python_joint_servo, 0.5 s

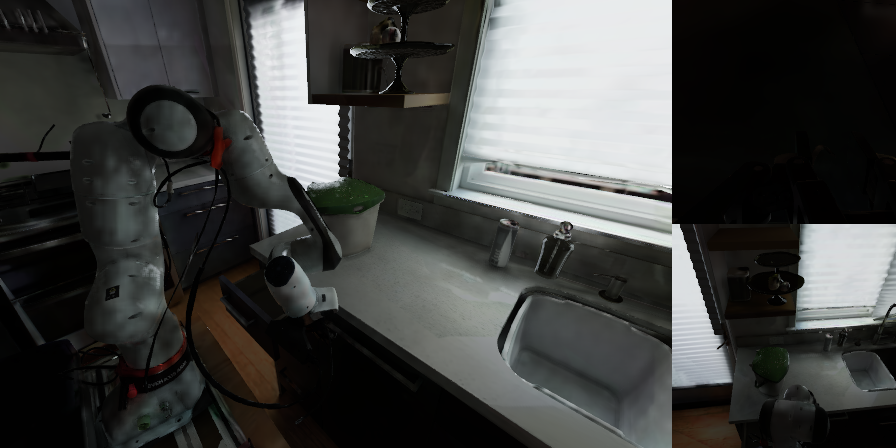R joints -15 10 1 -153 115 171 -135, 368 -138 -121, 37 5 -93, -12 99 1, 30. Camera 5 -587 541, 61 66 -44, 73 -68 -1
arm.servo_j([-0.267, 0.172, 0.015, -2.664, 2.004, 2.984, -2.353])
arm.gripper.move(0.030)

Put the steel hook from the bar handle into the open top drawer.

arm.servo_j([-0.252, 0.231, -0.005, -2.615, 2.086, 2.974, -2.450])
